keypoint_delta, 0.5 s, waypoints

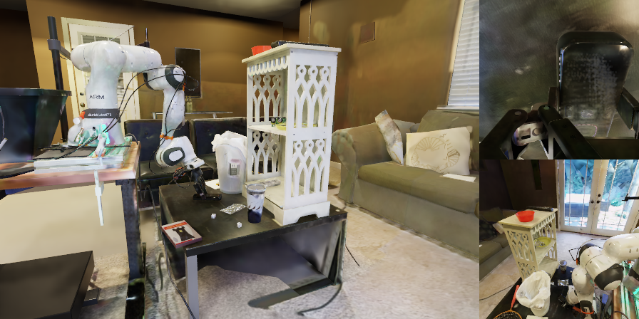R -189 491 1320, 36 93 -2, 5 0 100, 53. Camera 517, 0 21 98, 100 0 0

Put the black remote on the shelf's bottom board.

R485461501500502541496501462
